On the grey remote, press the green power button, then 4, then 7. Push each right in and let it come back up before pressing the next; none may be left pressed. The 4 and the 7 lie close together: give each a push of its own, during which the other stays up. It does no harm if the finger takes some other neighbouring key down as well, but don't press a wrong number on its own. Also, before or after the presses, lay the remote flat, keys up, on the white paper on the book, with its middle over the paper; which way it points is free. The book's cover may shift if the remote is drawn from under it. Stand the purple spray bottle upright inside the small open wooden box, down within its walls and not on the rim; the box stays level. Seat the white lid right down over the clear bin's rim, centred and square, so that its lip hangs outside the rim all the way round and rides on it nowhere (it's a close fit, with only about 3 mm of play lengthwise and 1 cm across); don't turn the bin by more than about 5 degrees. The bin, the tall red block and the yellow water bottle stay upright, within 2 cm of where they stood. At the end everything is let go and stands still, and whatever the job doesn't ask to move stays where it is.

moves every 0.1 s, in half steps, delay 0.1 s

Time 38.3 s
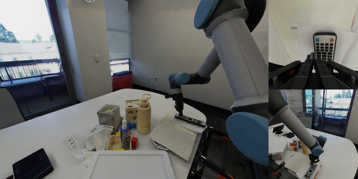C523 R585622413516589458567521571001

R520492488
R519492491
R517492493
R513494494
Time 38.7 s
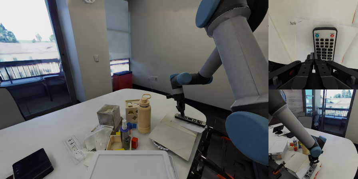C523 R587622411516589458567521571001

R511496496
R510500498
R508502499
R506502499
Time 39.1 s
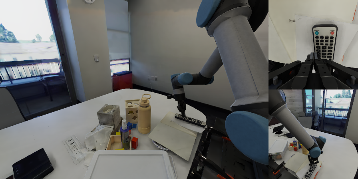C523 R589622411516589458567521571001

R506502499
R504504499
R504504499
R504506499
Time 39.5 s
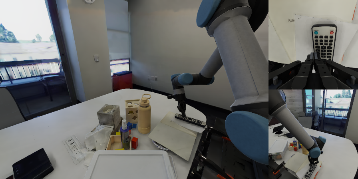C523 R589622411516589458567521571001

R504508497
R504508497
R504510497
R504510497
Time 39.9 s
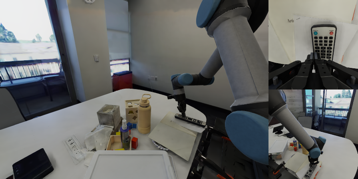C523 R589623411516590459567521571001

R504510497
R502510498
R502508498
R502508498
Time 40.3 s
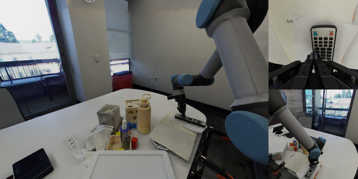C523 R589624411516590459567521571001

R502506498
R502506498
R502504498
R502504498
R502504498
R502504498
R502504498
R502504498
R502504498
R502504498
R502504498
R502504498
R502504498
R502492498
R502480498
R502480498
R506480497
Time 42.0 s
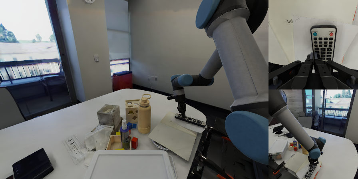C523 R589624411516589459567521571001

R509482494
R513486492
R515488491
R513488492
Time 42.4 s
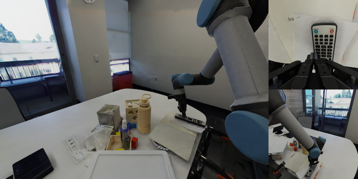C523 R590622410516589458567521571001

R511494494
R510498496
R508500499
R506502499
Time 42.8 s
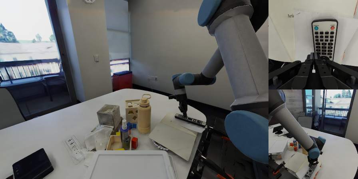C523 R591622409516589458567521571001

R504502499
R504504499
R504504499
R504506499
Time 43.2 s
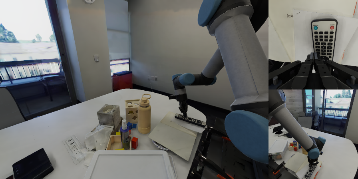C523 R591622409516589458567521571001

R504508497
R504508497
R504510497
R504510497
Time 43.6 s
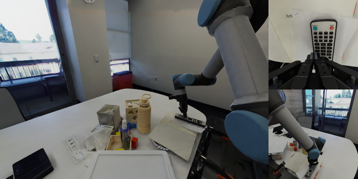C523 R591623409516590459567521571001

R502508498
R502508498
R502508498
R502508498
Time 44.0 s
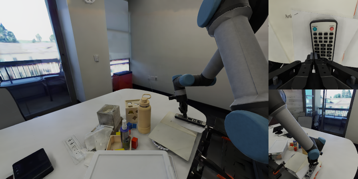C523 R591624409516590459567521571001

R502508498
R502506498
R502504498
R502504498
R502504498
R502504498
R502504498
R502504498
R502504498
R502502498
R502502498
R502502498
R502504498
R502492498
R502480498
R502476498
R502464498500500500540
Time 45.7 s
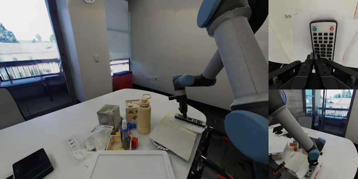C523 R591624409516589459567521571001

R502458498500500500540
R502452500500500500540
R502448500500500500540
R502446500502500500540
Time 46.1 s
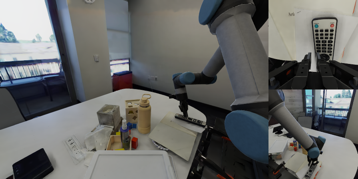C523 R591620409516589458567521571020

R502452500502500500540
R502462502502500500540
R502474500502500500540
R502484500500500500536
